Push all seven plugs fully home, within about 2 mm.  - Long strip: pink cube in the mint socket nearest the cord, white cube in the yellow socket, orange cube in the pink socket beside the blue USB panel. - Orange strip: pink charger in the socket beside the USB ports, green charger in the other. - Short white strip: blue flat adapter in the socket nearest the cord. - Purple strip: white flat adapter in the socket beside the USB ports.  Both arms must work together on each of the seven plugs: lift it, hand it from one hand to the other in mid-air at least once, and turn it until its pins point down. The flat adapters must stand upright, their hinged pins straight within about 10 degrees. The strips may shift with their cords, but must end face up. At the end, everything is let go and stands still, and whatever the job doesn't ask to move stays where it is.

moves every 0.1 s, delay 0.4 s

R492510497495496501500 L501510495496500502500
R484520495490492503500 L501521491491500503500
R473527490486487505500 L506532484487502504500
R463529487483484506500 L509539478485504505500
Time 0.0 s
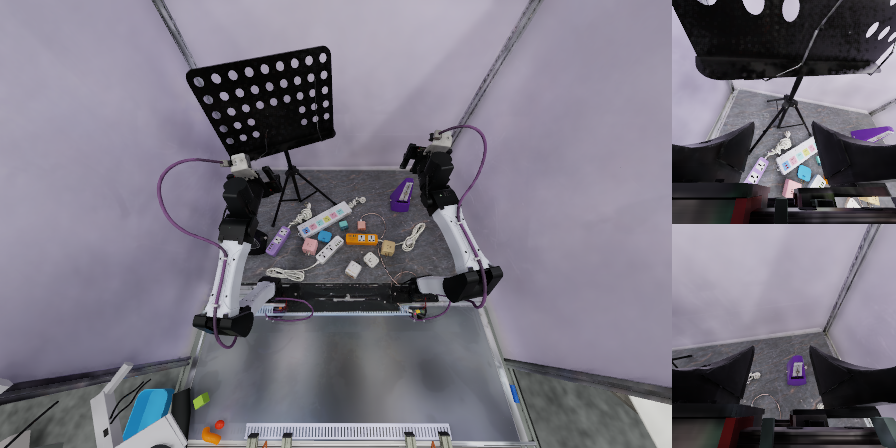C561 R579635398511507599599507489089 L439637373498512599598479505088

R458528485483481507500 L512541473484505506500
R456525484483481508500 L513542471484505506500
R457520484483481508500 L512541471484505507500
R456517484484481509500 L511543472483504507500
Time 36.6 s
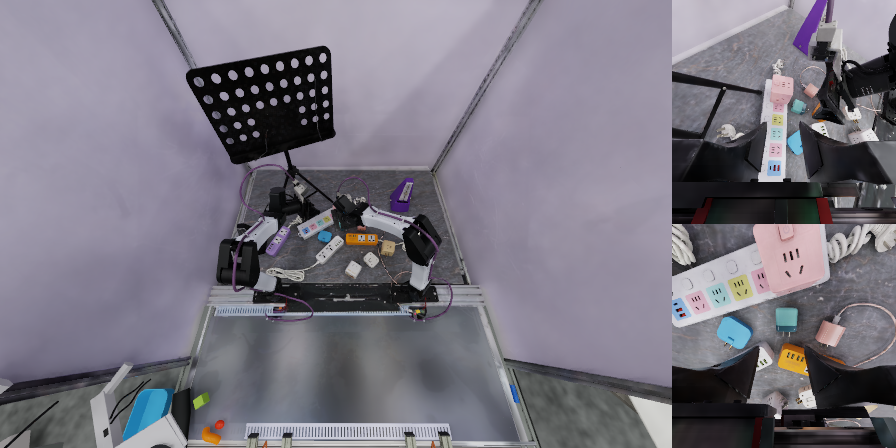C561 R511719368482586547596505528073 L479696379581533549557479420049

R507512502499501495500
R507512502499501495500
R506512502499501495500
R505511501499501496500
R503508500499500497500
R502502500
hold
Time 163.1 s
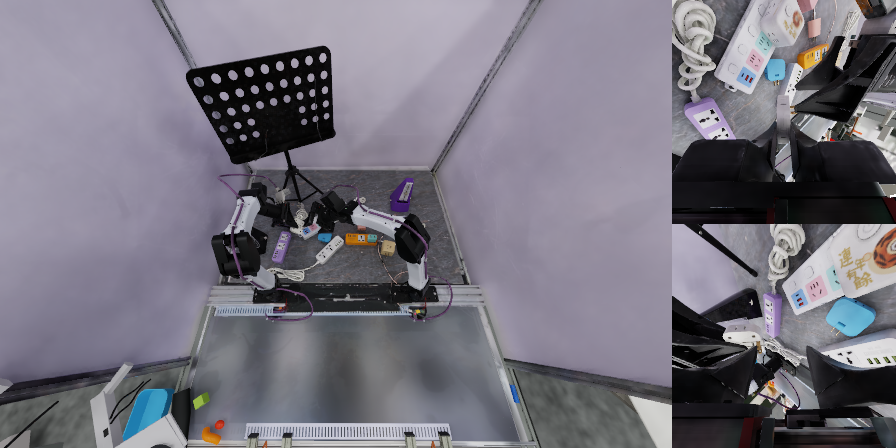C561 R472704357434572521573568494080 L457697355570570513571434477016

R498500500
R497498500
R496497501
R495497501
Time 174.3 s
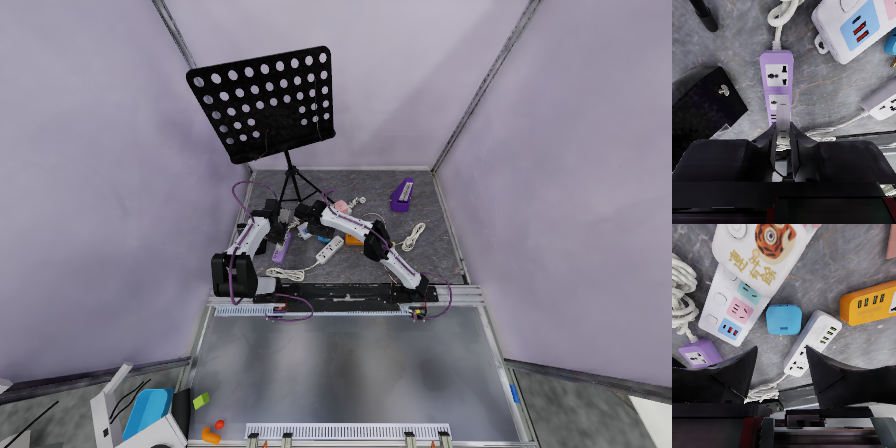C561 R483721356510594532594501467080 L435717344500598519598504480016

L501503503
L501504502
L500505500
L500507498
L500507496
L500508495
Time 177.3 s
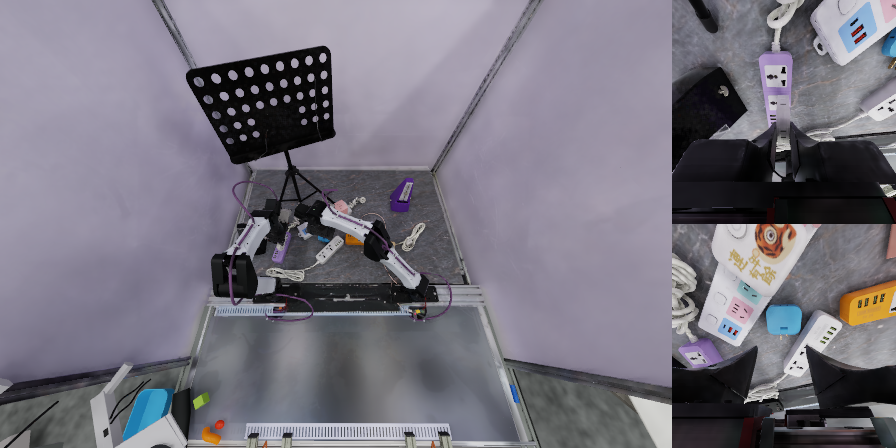C561 R483721356510594532594501467080 L436717344500598519598503481016

L500501503501500500490
L500502503
L500503502
L500504502
L500505501
L500505501
L500505500
L500506500
L500505500
L500505500
L500505500
L500504500
L500502500
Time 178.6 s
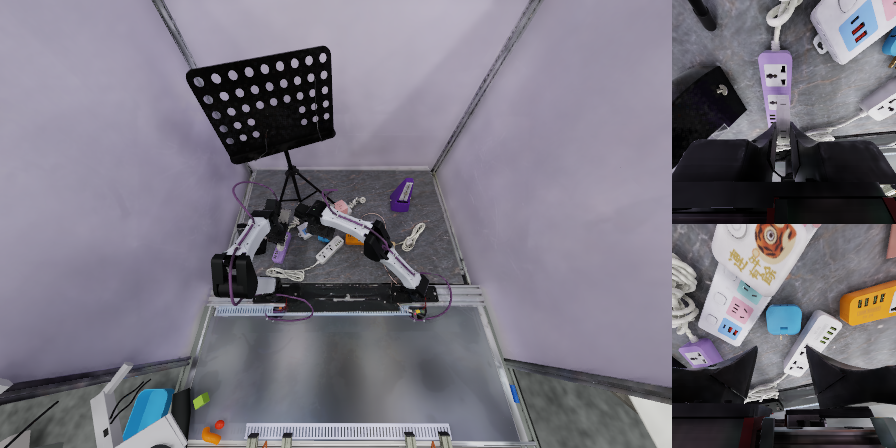C561 R483721356510594532594501467080 L436717343500598519598503481016

hold
hold
hold
L499504501499500499490
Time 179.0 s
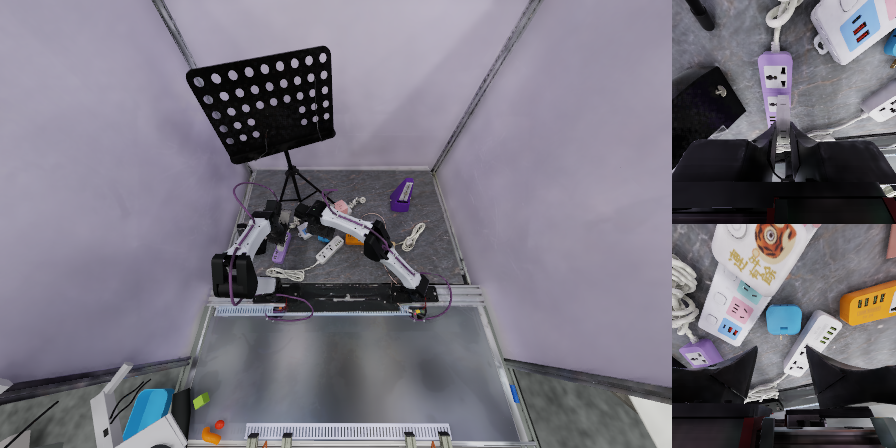C561 R483721356510594532594501467080 L436719343500598519598503481016

L499508501499500498490
L499511499
L499513498498501498490
L499513495496501498490
L499515493495501498490
L499517491493501498490
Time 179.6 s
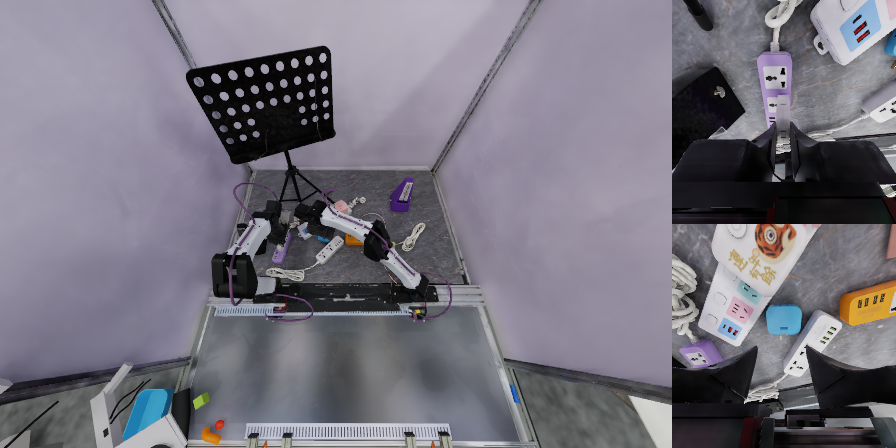C561 R483721356510594532594501467080 L436719343501598520598503481016

L499518489492501498490
L499518487491501498490
L499518486491501498490
L499519486490501498490
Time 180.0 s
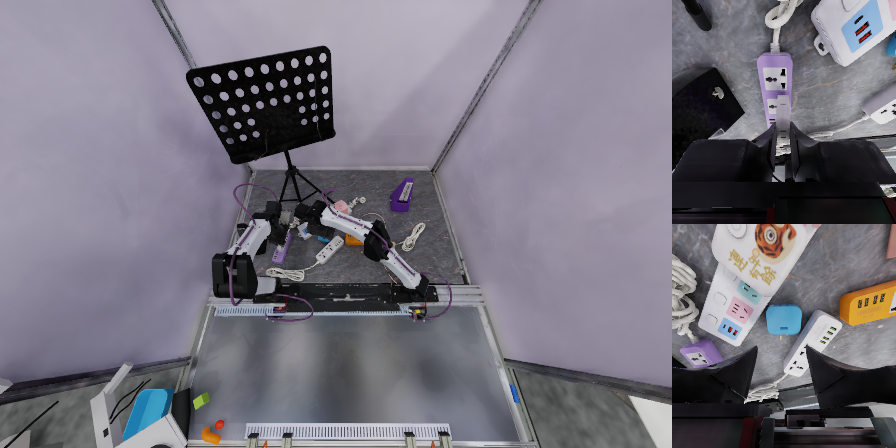C561 R483721356510594532594501467080 L436720343501598520598503481016

L499519486490501498490
L499519486490502499490
L500517486491502499490
L500517486491502499490
L499517486491502499490
L499518486491502499490
L500518486491502499490
L500518486491502499490
L499520483490501499490
L499522481489501499490
L499523480488500499490
L499525478487500499490
L499526476486500499490
L499525477487500499490
L499524478487501499490
L499523479488501499490
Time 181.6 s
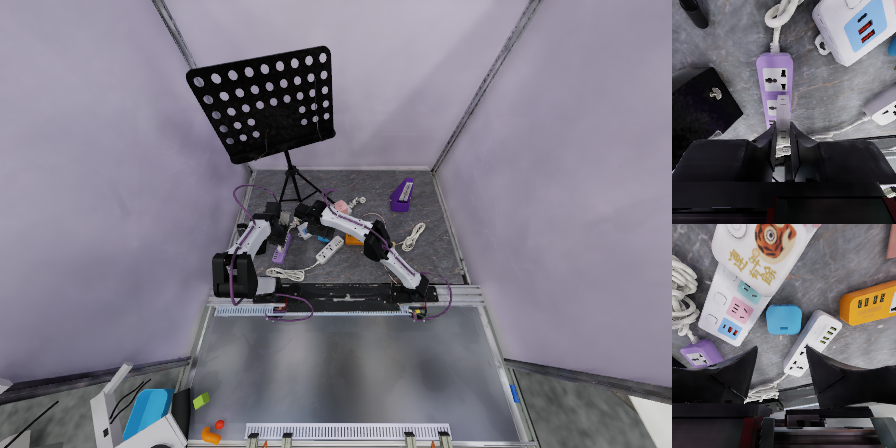C561 R483721356510594532594501467080 L436721343502598520598502482016

L499523479488501499490
L499523479488500499490
L499523479488500499490
L499523479488500499490
L499523479488500499490
R497501502500497501500 L499512489494500499490
R495502504501494502500 L499500499499500500490
R494502505501493502500 L499497502501500500490
R496503506501491502500 L499500500499500500531
R497500509502489503500 L499500500499500500531
R500502509502489502500 L499501495497500501526
R501499510502489503500 L499501490495500501500
R500496513503491504500 L498492489494500501500
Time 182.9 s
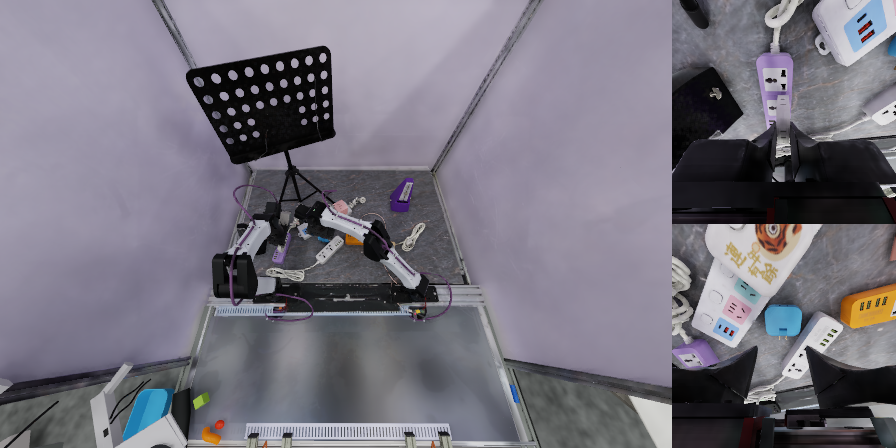C561 R483723355509594531596500472080 L436721343502598520598502482019

R501495515503493504500 L497483490495500501500
R500495514503496504500 L498475495497500501500
R499495512502497504500 L498469502
R498495509502498503500 L498470505502500500500
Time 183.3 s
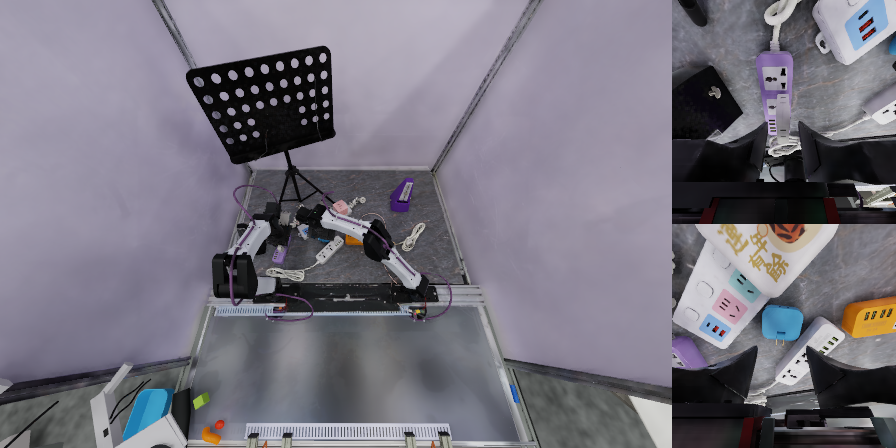C561 R485728355508595531598498482080 L436721341502598518598502482046

R498495509502499503500 L498475503
R499495509502500503500 L498480503
R500496508 L499482504501500500500
R500496508 L499483506502500500500
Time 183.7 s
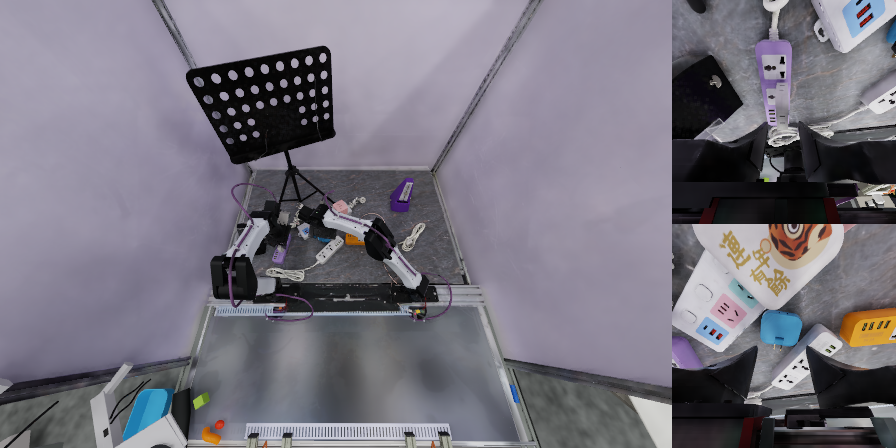C561 R485728356506595531599498485080 L436716340502599516598501482046

R500496508 L500484507503500500500
R500497508 L500484507503500500500
R501497508 L500484508504500500500
R500497508 L499487507503500500500
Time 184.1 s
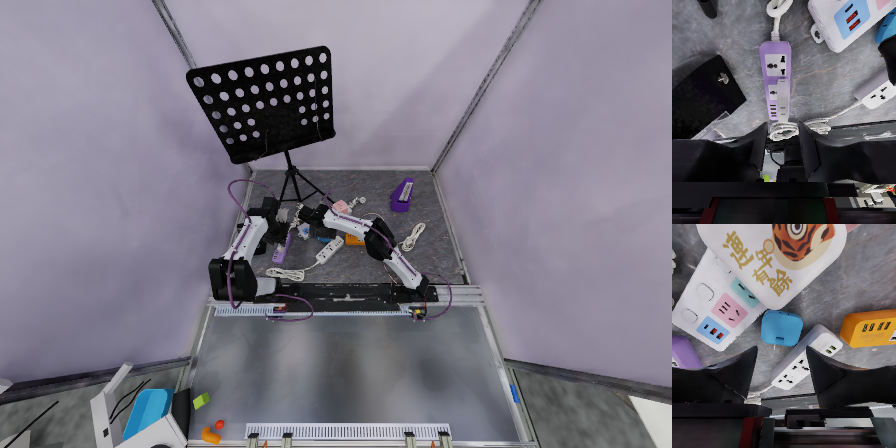C561 R485728356506595532599499486080 L436712341502599516598501482046

R500498506 L499489506
R499497503 L499491505
R499497499 L499491505
R499497498 L499491506
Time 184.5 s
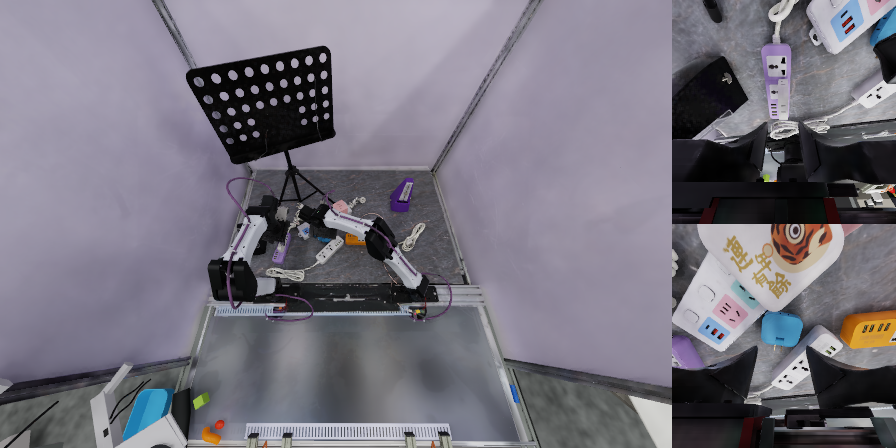C561 R485728357505595532599500485080 L436710341502598517598502482046

R499498498 L499491506
R499498498 L499493505
R499498498 L499497502
R500498499
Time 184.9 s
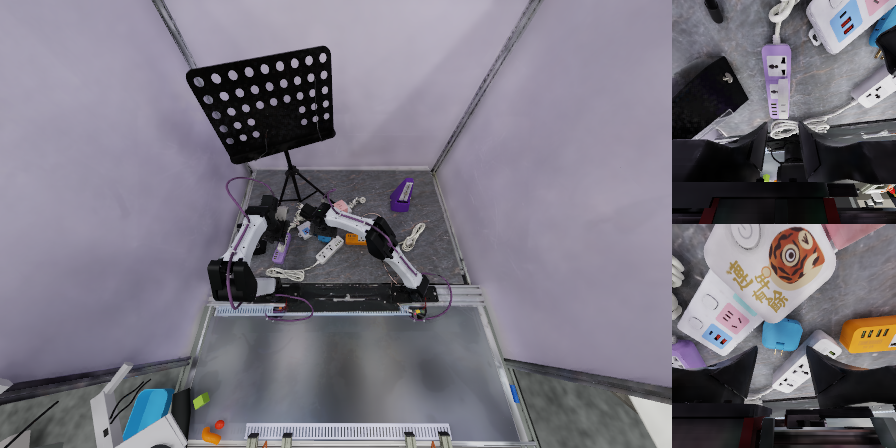C561 R486728359504594533599501485080 L436709341502598517598502482046

R500498499
hold
hold
hold
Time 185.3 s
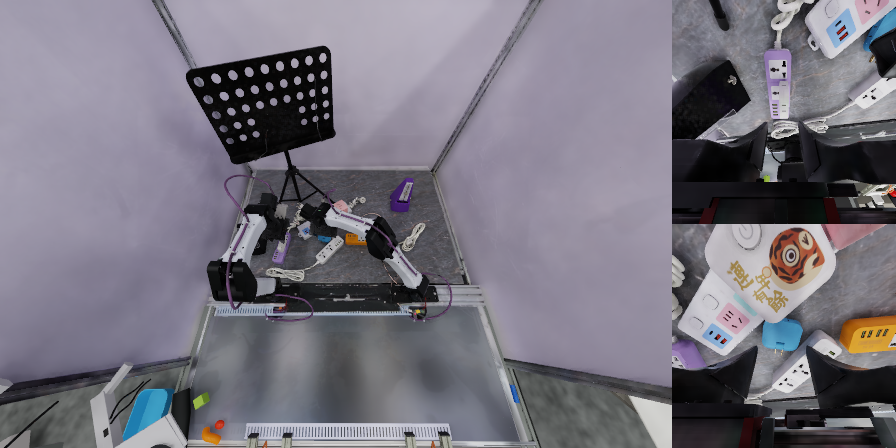C561 R486728359504594533599502485080 L436707343502598519598502482046

hold
R499502503
R496504506
R497508508
R496512510
R499520508
R499524507
